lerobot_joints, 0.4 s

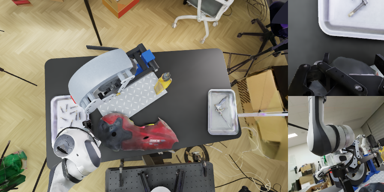R joints 60 30 -18 -129 19 157 113, 413 333 67, 1 -4 -100, 100 6 1, 87. Camera 461 135 904, 15 -15 -98, -13 -98 13
{"j1.pos": 60.3, "j2.pos": 30.4, "j3.pos": -18.2, "j4.pos": -128.9, "j5.pos": 19.3, "j6.pos": 156.9, "j7.pos": 112.9, "grip.pos": 100}

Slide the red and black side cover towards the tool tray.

{"j1.pos": 54.2, "j2.pos": 35.6, "j3.pos": -11.8, "j4.pos": -128.2, "j5.pos": 24.0, "j6.pos": 162.6, "j7.pos": 107.4, "grip.pos": 100}
